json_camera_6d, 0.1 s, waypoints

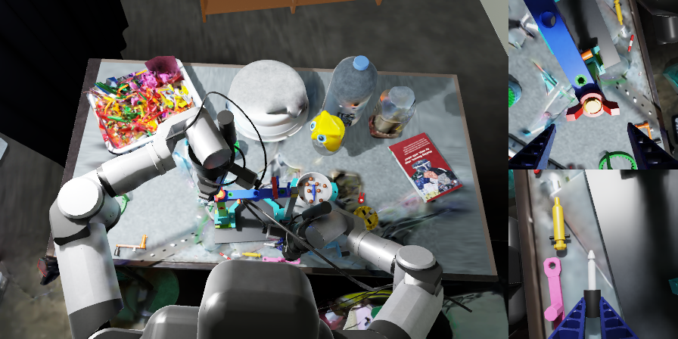R 80 249 1301, -49 32 81, 16 -88 45, 15. L -98 48 1073, 6 44 90, -36 85 -39, 70. Camera 1326, 2 -40 -91
{"right": {"position": [0.080, 0.249, 1.301], "rotation": [-0.856, -0.346, -0.384, 0.156, -0.881, 0.446], "gripper": 0.015}, "left": {"position": [-0.098, 0.048, 1.073], "rotation": [0.931, 0.299, -0.210, -0.360, 0.848, -0.389], "gripper": 0.070}}

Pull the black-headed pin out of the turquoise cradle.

{"right": {"position": [0.090, 0.253, 1.304], "rotation": [-0.877, -0.278, -0.392, 0.098, -0.902, 0.420], "gripper": 0.000}, "left": {"position": [-0.098, 0.049, 1.074], "rotation": [0.932, 0.297, -0.210, -0.358, 0.849, -0.388], "gripper": 0.071}}
